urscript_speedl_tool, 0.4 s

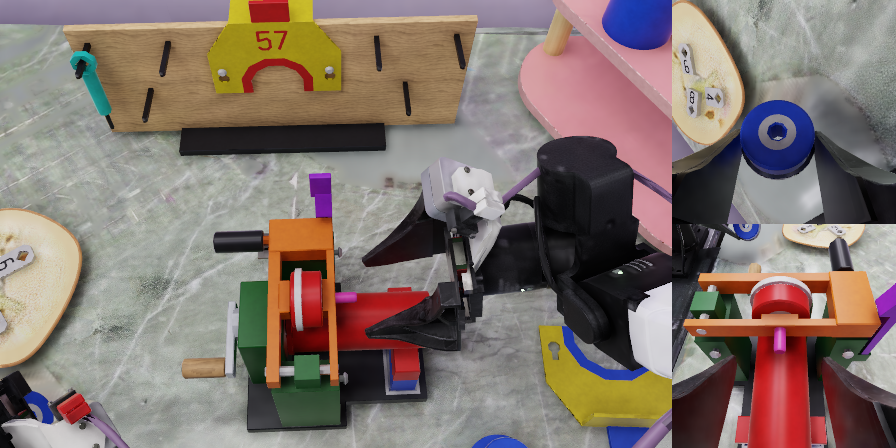R 33 539 247, -99 16 -4, -4 1 100, 68. L -311 630 152, 17 70 69, 47 56 -68, 58. Camera 706, -1 86 51, 100 1 0

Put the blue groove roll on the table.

speedl(in_tool([0.000, 0.000, 0.000, 0.00, 0.00, 0.00]), a=5) # right
rq_move(53) # right
speedl(in_tool([0.103, 0.061, -0.014, -0.17, -0.15, 0.71]), a=5) # left
rq_move(122) # left
